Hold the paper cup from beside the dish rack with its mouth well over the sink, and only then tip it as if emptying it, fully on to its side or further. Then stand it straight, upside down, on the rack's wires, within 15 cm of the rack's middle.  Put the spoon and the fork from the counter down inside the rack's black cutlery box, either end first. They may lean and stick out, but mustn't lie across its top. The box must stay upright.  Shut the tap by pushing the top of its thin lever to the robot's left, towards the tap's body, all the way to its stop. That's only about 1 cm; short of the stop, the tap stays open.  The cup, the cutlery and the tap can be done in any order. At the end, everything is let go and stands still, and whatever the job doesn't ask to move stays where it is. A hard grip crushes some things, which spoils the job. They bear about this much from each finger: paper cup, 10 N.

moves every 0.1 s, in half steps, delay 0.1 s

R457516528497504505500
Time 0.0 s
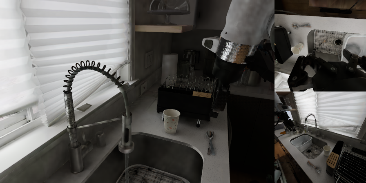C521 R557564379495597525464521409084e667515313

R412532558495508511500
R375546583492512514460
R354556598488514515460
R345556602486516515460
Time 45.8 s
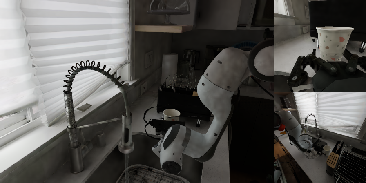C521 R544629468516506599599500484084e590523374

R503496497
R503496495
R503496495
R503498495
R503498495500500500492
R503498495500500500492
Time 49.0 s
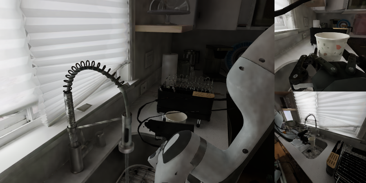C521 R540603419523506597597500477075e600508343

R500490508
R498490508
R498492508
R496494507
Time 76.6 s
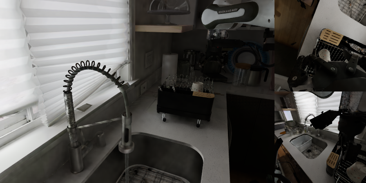C521 R595566484500600500400500498084e619509367

done
